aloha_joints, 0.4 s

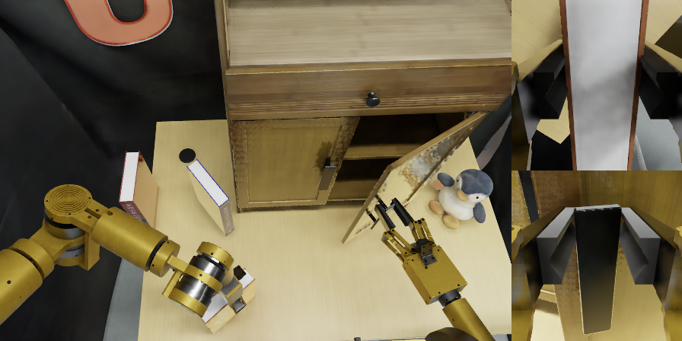R joints -114 40 27 -114 89 -69 -63, 350 -326 374, 93 30 -21, 30 -95 0, 30. L joints 27 98 12 -92 -64 86 -70, 190 61 222, 0 1 -100, -77 -64 -1, 37. Camera 6 -2 1251, 46 -2 -89, -4 -100 0
[0.469, 1.718, 0.206, -1.604, -1.109, 1.494, -1.215, 0.41, -1.995, 0.700, 0.478, -1.983, 1.555, -1.196, -1.101, 0.33]

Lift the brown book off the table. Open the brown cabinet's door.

[0.469, 1.718, 0.206, -1.604, -1.109, 1.494, -1.215, 0.00, -1.972, 0.583, 0.375, -1.960, 1.502, -1.246, -0.978, 0.00]
